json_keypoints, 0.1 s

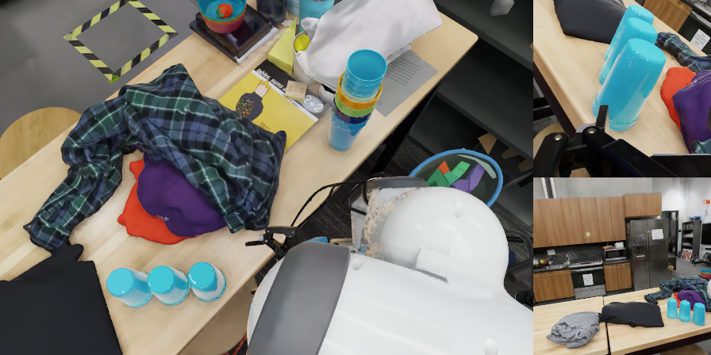R 215 274 105, -61 72 -33, 62 69 37, 88. Camera 123 149 909, 30 26 -92, 65 -76 0
{"arm": {"points": [288.6, 187.5, 144.6, 181.7, 236.9, 85.7, 249.2, 311.7, 125.3]}}

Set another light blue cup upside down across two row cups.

{"arm": {"points": [322.5, 170.1, 168.6, 221.4, 227.2, 106.6, 278.1, 294.0, 170.3]}}
